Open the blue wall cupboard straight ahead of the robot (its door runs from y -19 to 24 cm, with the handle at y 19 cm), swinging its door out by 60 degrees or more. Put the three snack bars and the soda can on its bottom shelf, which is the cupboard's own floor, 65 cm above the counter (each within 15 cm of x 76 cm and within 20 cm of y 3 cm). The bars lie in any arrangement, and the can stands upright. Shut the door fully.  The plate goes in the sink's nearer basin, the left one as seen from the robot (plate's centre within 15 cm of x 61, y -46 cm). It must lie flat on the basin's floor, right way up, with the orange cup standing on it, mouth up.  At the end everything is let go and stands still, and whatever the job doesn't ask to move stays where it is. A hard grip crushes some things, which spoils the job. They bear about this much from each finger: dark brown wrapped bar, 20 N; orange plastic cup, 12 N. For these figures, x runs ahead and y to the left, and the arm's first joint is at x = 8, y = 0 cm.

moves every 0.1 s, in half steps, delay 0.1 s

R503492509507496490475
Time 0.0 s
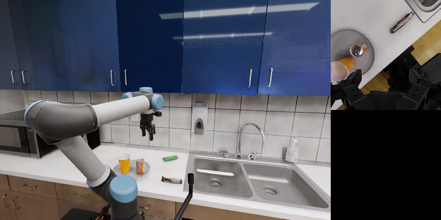C511 R469589487501600500559499419085

R507484519516494482475
R513470538530488463477
R517462547539486454491
R520452558549484442500
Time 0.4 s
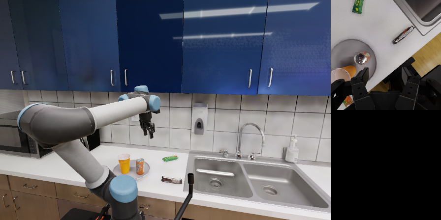C511 R471585491516598513563500422060

R519448560552484439500
R519444560557484438500
R517442560559484439500
R516444555559486443500
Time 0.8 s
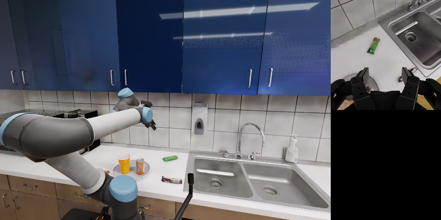C511 R475575503547575547571501429060

R513446552557488444500
R512450548553490449500
R511452545552490453500
R510454543551490457500
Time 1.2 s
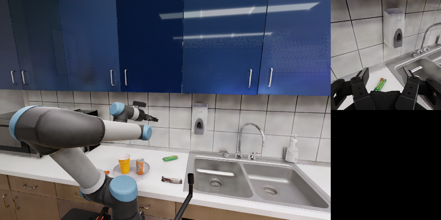C511 R477564513561532572576500435060

R508454540551492457500
R508452542553494456500
R510450543558498453500
R509446547562504450500
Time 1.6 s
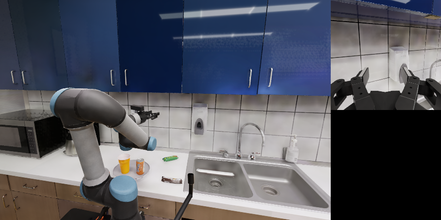C511 R479554520561488578579500439060

R507442546564510449500
R499442544561522446500
R495446538556532446500
R489456530543550450500
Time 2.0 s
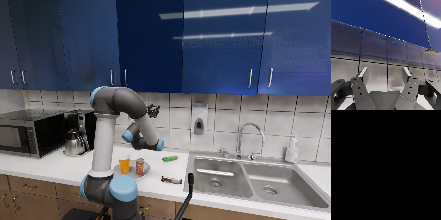C511 R479542528554439558574500432060

R485462522534560456500
R479466514523572461500
R476466511517578465500
R476442509509574469500
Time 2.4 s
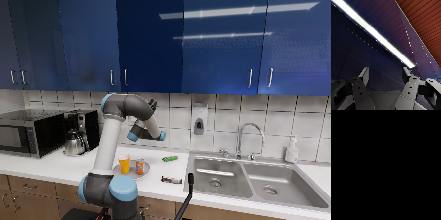C511 R476534532548415522542500409060

R477416507506566473500
R486414506501540482500
R492430504500520492500
R501464503
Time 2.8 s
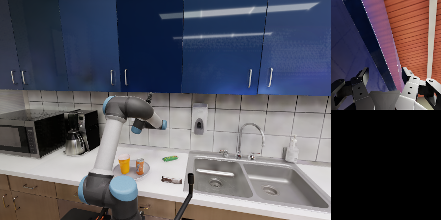C511 R472521533539408503507500400060

R500482500
hold
hold
hold
R499502497498500499475
